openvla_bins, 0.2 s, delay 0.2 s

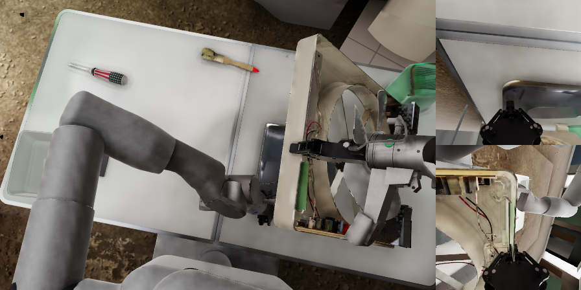R 142 8 666, -71 -6 71, -67 -26 -69, 3. L 145 175 977, 41 28 87, 8 -96 28, 0. Camera 1019, 0 -21 -98

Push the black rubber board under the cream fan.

128 128 128 128 128 128 0 130 136 133 128 128 128 0
